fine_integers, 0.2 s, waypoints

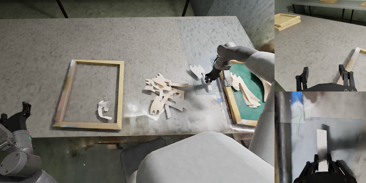R 412 -532 38, -12 3 -99, 20 98 0, 19. L 440 492 298, 90 36 -25, 37 -93 0, 72. Camera 131 74 791, 43 -14 -89, -31 -95 0
41182,-53249,3849,-3062,-30083,-204,1907,43975,49210,29796,-22725,-4323,-17697,7240

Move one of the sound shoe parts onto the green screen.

41133,-53546,2015,-3082,-30059,-148,0,43950,49205,29838,-22668,-4360,-17702,7240
